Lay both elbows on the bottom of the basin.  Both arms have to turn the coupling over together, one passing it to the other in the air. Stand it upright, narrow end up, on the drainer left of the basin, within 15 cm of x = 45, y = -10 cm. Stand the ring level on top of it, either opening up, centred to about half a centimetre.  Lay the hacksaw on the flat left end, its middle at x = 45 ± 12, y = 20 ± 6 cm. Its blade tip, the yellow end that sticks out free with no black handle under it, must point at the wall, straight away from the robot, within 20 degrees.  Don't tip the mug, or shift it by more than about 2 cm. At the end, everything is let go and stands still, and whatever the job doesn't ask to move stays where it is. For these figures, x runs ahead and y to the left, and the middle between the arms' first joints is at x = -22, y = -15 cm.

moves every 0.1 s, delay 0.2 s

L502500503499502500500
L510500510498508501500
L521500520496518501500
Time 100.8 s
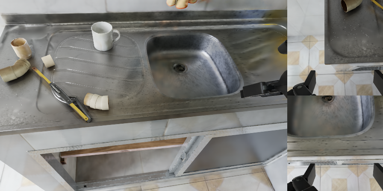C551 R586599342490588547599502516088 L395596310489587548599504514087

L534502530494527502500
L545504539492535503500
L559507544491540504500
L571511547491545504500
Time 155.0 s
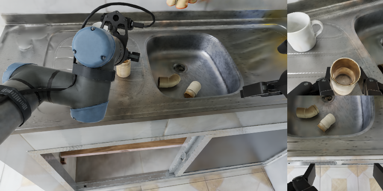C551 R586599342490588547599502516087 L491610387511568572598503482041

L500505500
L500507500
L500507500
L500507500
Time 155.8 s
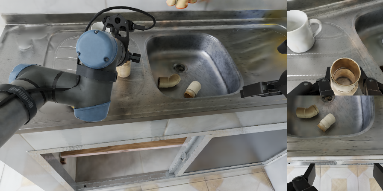C551 R586599342490588547599502516087 L492613390511568572598503482041

L500501500500501500524
L500500500500501500524
L500500500500501500524
L499499500500500500517
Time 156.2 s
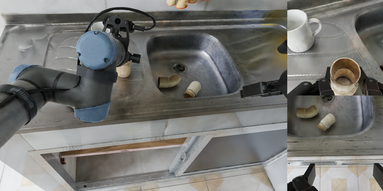C551 R586599342490588547599502516087 L492614390511568572598503482044

L499499500500500500505
hold
L498491491
L497483482
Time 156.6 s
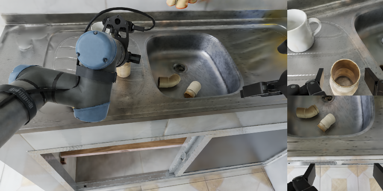C551 R586599342490588547599502516087 L492614390511568572598503482065

L494470468
L493464460
L494449470496494498486
L497441487493488497486
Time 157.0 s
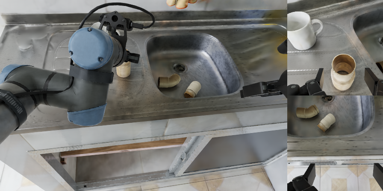C551 R586599342490588547599502516087 L490607382512568572598503482065

L500457500494490497487
L501484500497496499500
L501503500
hold
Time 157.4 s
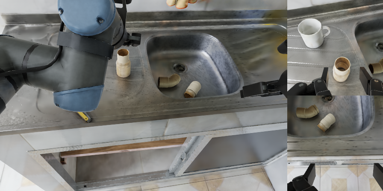C551 R586599342490588547599502516087 L489590377506572569600499492051

hold
hold
L496504500498498500500
L485511499494493498500
L470521497489486495500
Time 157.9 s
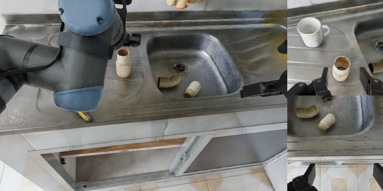C551 R586599342490588547599502516087 L490590377507573569600499492051

L455530493484478493500
L445535487480472492500
L438538480477467492500
L436536474477465492500
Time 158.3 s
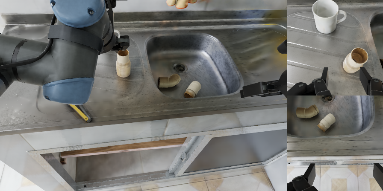C551 R586599342490588547599502516087 L478598375499582558599492512051

L439533468478464493500
L445527466480466495500
L454521467483470497500
L464514472487477498500
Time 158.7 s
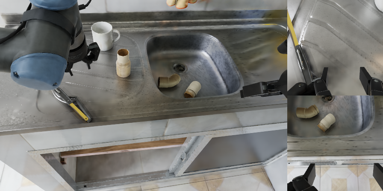C551 R586599342490588547599502516087 L457612364490595530583492555051

L478508481492485499500
L490502491497493500500
L498500498
hold
